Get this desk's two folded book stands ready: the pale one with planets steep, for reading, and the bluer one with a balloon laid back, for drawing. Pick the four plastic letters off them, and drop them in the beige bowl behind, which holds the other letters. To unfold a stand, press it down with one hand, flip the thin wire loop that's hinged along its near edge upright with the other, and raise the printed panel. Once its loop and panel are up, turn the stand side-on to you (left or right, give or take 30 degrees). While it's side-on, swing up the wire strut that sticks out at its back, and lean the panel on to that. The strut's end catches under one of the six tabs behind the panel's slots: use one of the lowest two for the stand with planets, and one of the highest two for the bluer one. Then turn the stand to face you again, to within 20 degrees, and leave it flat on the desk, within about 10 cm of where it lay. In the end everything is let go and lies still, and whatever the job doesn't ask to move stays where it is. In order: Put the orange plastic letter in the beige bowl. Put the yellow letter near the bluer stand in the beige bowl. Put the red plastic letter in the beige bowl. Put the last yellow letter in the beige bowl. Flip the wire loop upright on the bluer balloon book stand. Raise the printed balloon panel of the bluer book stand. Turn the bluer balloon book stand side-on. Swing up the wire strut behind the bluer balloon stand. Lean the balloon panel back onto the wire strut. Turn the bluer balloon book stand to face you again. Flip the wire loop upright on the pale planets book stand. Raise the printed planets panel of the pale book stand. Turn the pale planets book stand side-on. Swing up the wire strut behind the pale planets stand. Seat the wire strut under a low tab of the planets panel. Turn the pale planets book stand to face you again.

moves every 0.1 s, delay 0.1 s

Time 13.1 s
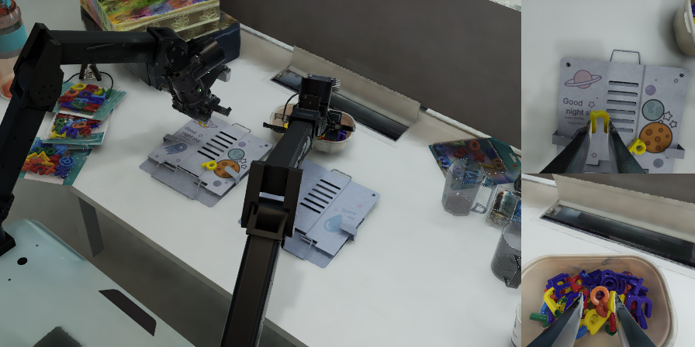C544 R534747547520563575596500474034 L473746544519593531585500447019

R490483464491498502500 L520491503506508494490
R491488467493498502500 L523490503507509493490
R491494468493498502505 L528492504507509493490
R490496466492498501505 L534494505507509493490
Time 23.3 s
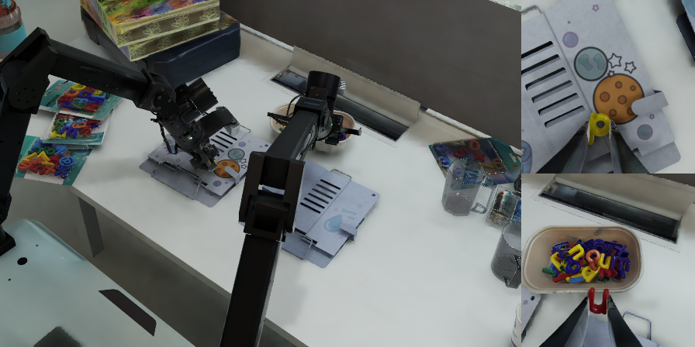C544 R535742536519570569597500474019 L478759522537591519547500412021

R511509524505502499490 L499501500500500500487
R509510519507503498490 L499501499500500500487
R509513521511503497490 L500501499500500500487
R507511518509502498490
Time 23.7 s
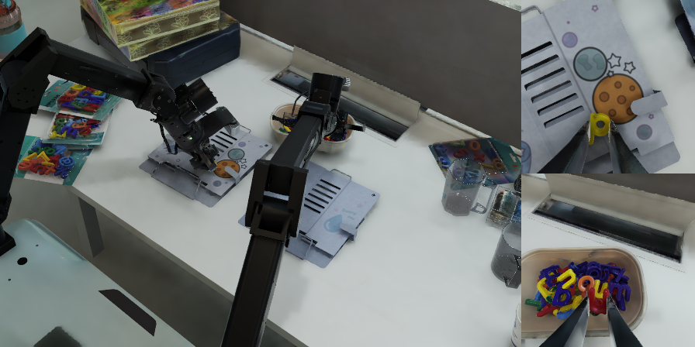C544 R539745544522564574596500472019 L478759522537591520547500412021

R503507509504501499490
R501500503 L499491500
R501497503 L499482500
R501499502 L499483500
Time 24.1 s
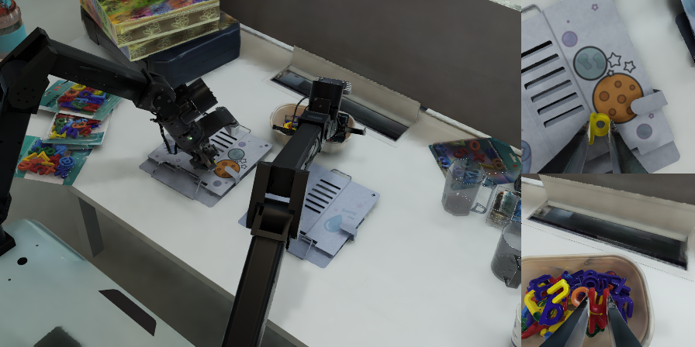C544 R540748546523561576596500471019 L477758521536591519547500412021

R501499502 L503478501
L503478501
L503477501
L503479501
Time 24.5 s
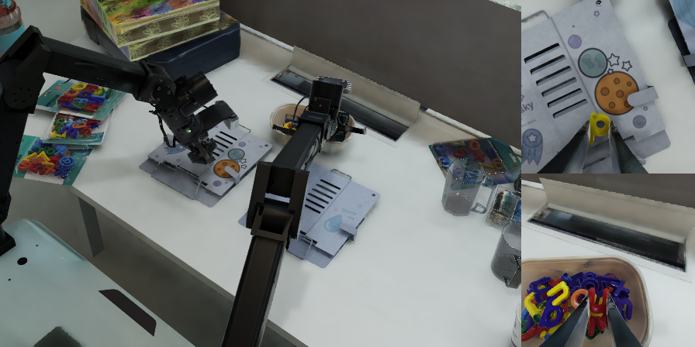C544 R540747547523560577596500471019 L477753521535592519547500412021

L502483501
L502484501
L503484501
L503483502
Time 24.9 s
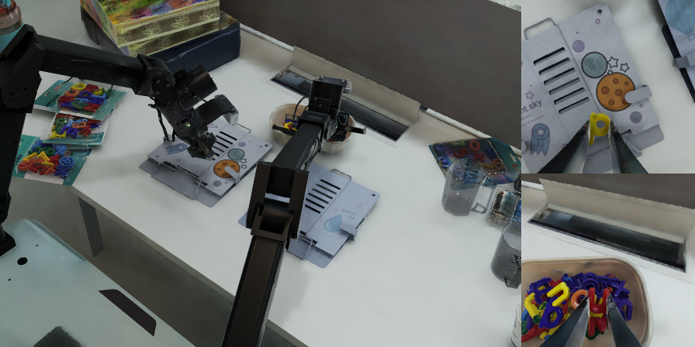C544 R540747547523560577596500471019 L477750521535592518547500412021

L503483502
L503486501
L502489501
L502491501
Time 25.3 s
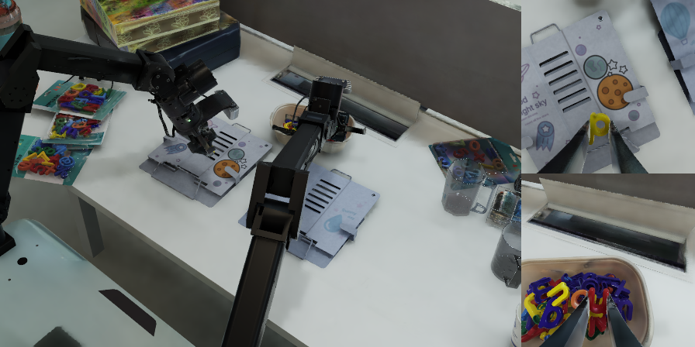C544 R540748547523560577596500471019 L477748521535592518547500412021

L503491501
L503492501
L503492502
L503493502
L502496501
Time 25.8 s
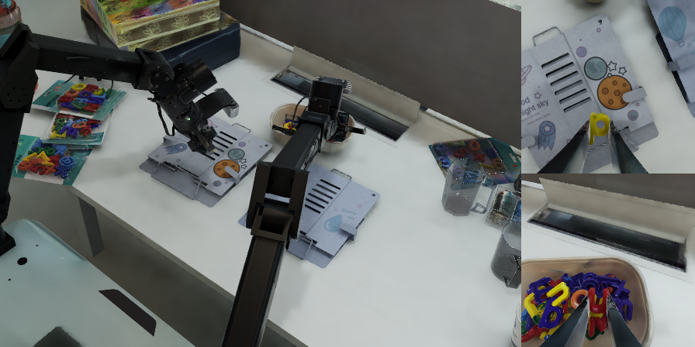C544 R540748547523560577596500471019 L478746522536591519547500412021

hold
hold
hold
R500500500500500500514
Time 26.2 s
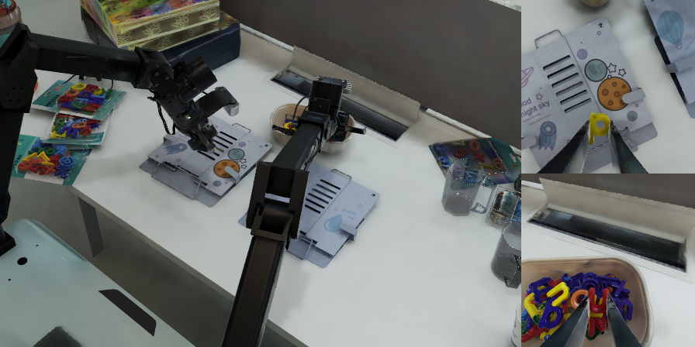C544 R540748547523560577596500471019 L478746522537591519547500412021

R500500500500500500514
R500500500500500500511
hold
hold
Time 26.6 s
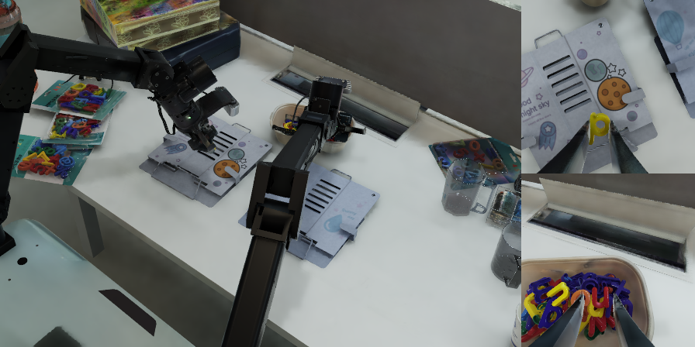C544 R540748547523560577596500471032 L478746522537591519547500412021

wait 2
R497494487494501503500
R495488475489503505500
R494485463487503506500 L507496504501500498490
R494484460489503505500 L513493509502500495490
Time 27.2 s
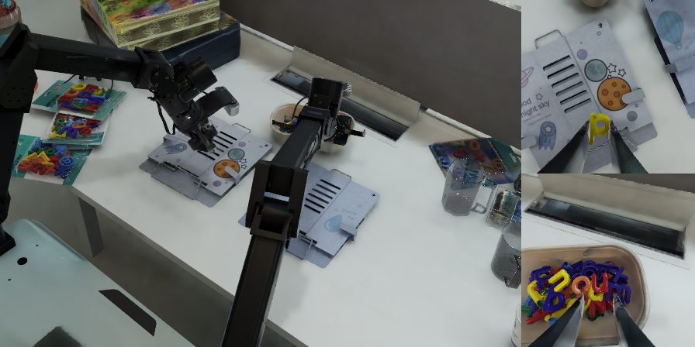C544 R539745540522568569595501468032 L479745522538591520547500412021

R493490459490503505500 L517492512503500494490
R496496471493502503500 L512499508502500497490
R496497471493502503500 L517500511502500496490
R495497465492502503500 L525500516503500495490
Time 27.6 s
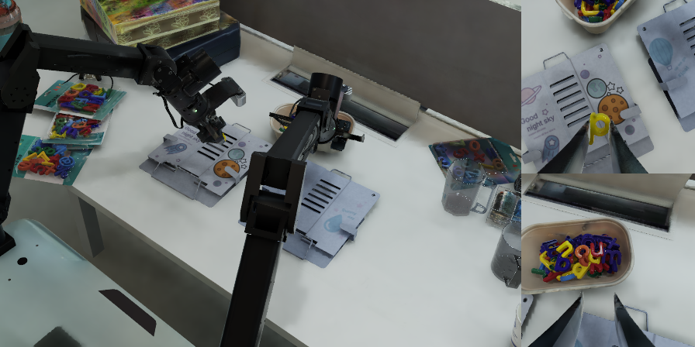C544 R536743529521576562594502466032 L485741525544587523547500412021

R494496458490503504500 L531498521503500494490
R497495471493502503500 L521500515502500496490
R497498471493502503487 L520502515502500497490
R495502464491502504487 L525503517503500496490
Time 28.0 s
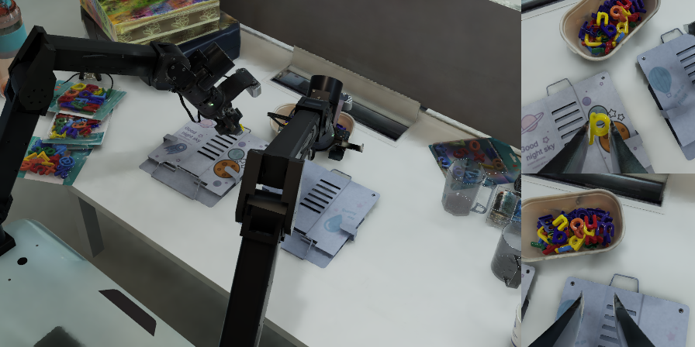C544 R535742517519582554593502463027 L494740531550583526547500412021

R493501457489502505492 L530503520503500495490
R495499470493502503500 L520503515502500496490
R495501470493502503500 L520504515502500496490
R493504464491502504500 L526505518503500495490
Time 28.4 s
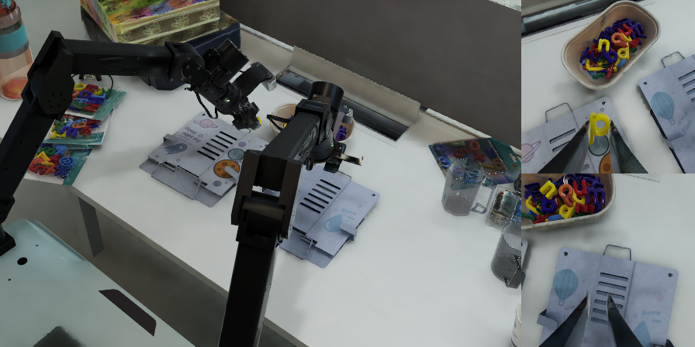C544 R533742506517588545592502461020 L503739537554579529548499412021

R493503457490502505500 L532507521504500494490
R495501470493502504500 L521507515502500497490
R495503470492502504500 L520507515502500496490
R493506464491502505500 L524509518503500495490
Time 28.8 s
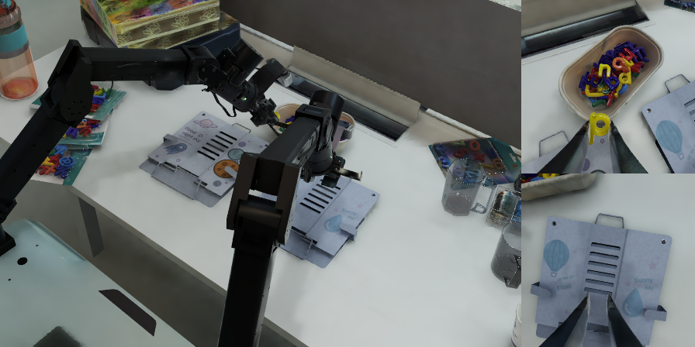C544 R531742495515592536591502458020 L513740543559574532548499412021

R491508456489502505500 L529513520504500495490
R493504469493501504500 L519511514502501497490
R493506470493502504500 L513510510502500496490
R493508469492502504500 L510509509503500495490
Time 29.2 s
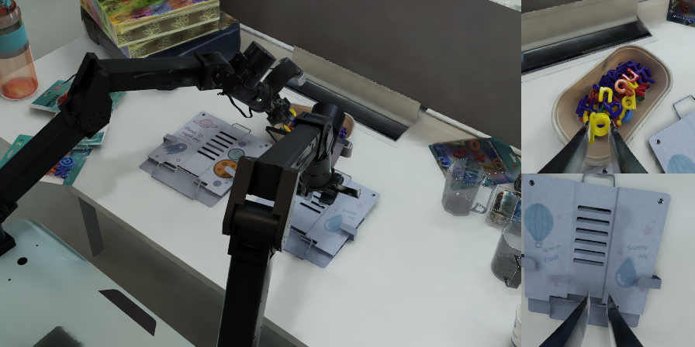C544 R529744483512595527590501456020 L521744548563569535548499412021

R493509467491502505500 L511510509503500495490
R494508471492501504500 L509511507502500497490
R494505478494501503500 L506509506502500498490
R495506483495501503500 L503504504
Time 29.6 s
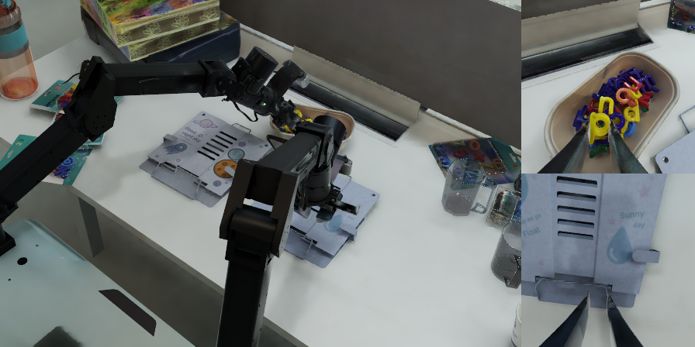C544 R528747474509598519589501454020 L524747550566565536548499413021

R496507486494501504500 L501502503
R496508486494501504500 L500504502
R496508487494501504500 L500504502
R496508488494501503500 L500503502
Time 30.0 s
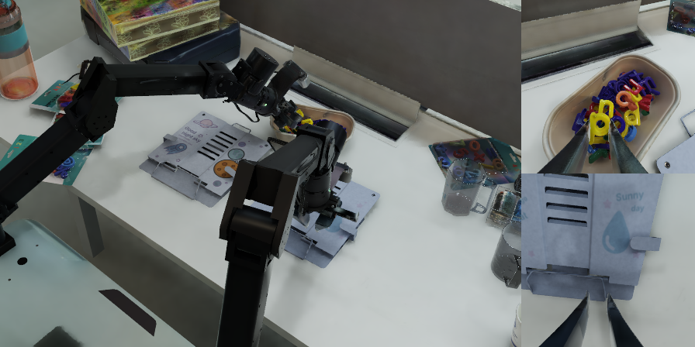C544 R528748472507599515588501453020 L525746551567564537548499413021

R496509488494501503500 L500503502
R496509488494501503500 L499502501
R496508488495501503500
R497506490496501503500
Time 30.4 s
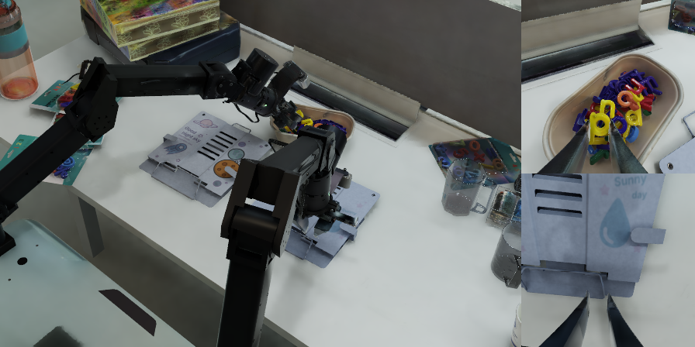C544 R527751470506599511588500452020 L525747551567564537548500412021

R498504492497500502500
R497503493497500502500
R497503494497500502500
R497503494497500502500
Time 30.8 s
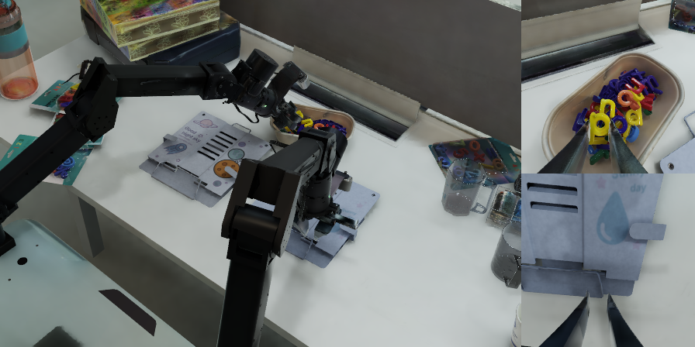C544 R527751469505599510588500452020 L525748551567564537548500412021

R497502494498500502500
R498501496
R499501497
hold
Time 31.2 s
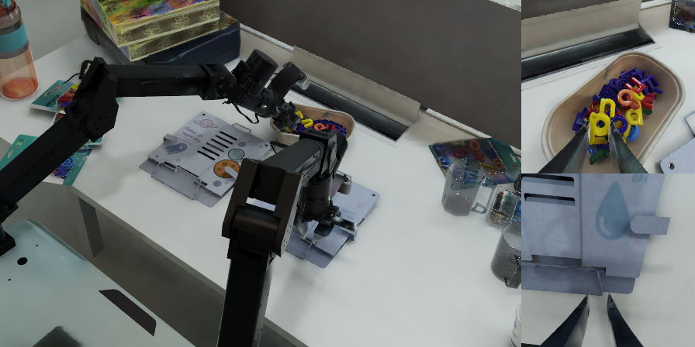C544 R527752468504600508587501452020 L525748551567565537548500412021

hold
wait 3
L501499500500500499514
L501499500500500499514
L500499500500500500511
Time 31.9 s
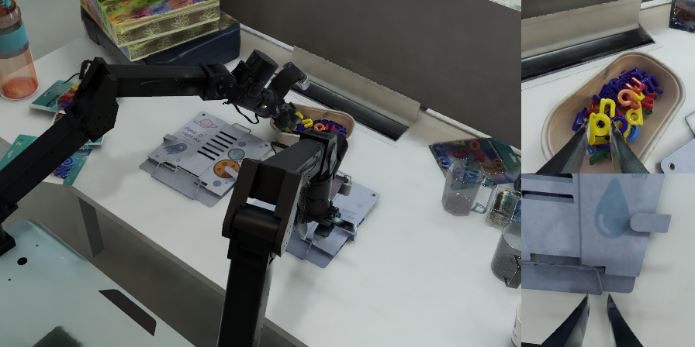C544 R526752468503600508587501451020 L525748551567564537548500412032

hold
hold
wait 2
L496493490500501499500
L492487480500503499500
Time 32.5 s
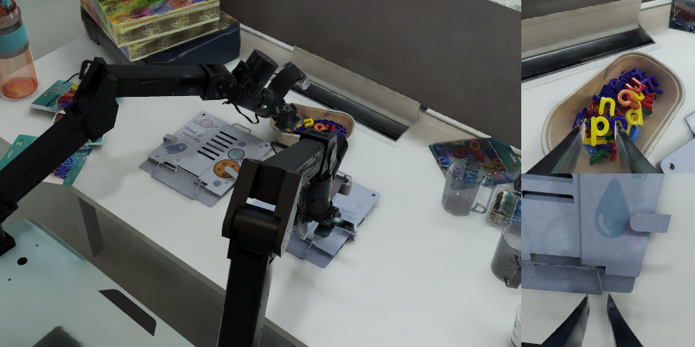C544 R526752468503600508587501451020 L523748550567565537548500412034

L490485472501503498500
L492488464501504497500
L491493465501503498500
L490496466501503498500
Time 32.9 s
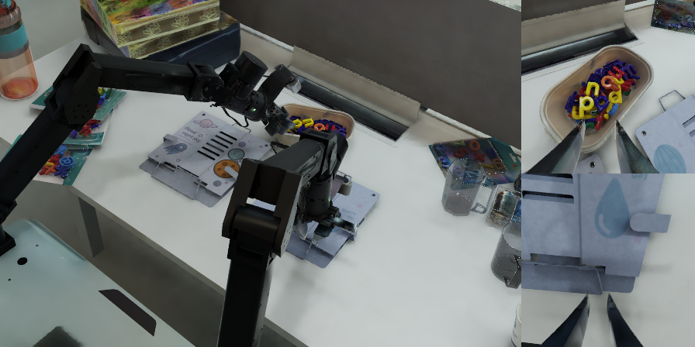C544 R526752468503600508587501451020 L519742538569564534544500410034

L488497467501502498500
L489498468501501498500
L490500467501502498466
L489501466500502497466
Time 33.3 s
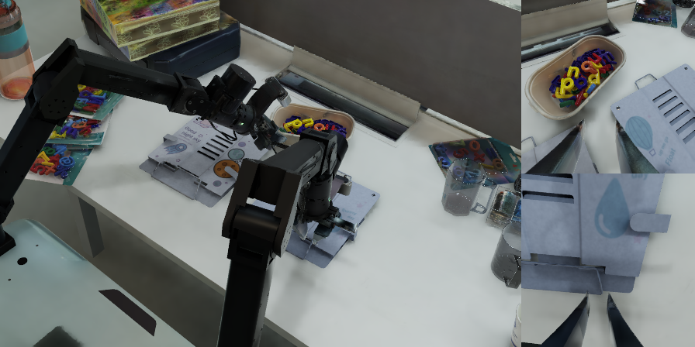C544 R526752468503600508587501451020 L514741525571562532541500409020

L488502468500502498480
L489503467500502498500
L488505466501502498500
L488506467
